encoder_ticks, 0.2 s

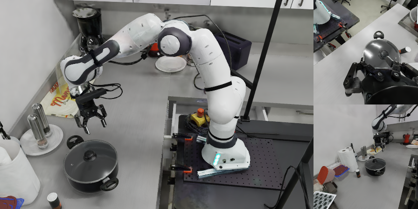R joints -22 32 18 -97 15 100 35, 556 36 224, -40 45 -80, 71 71 5, 78. Camera 202 880 1108, 7 -76 -64, -100 -10 0
1798,2408,2251,946,2214,3189,2445,78

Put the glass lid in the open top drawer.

1824,2475,2247,1036,2218,3158,2513,78
